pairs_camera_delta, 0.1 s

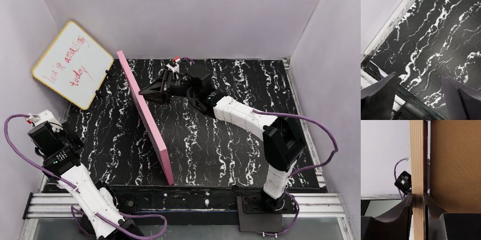R -121 -89 779, -99 -11 9, 2 53 85, 15. L -398 87 818, -46 -21 86, 80 -52 30, 59. Camera 957, 0 -51 -86

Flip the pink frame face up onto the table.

R: position x=+0 y=+11 z=+14 rotation rx=+0.6 ry=-1.0 rz=+0.5 grip=-15 | L: position x=+0 y=+0 z=+0 rotation rx=-0.1 ry=+0.0 rz=+0.1 grip=+1
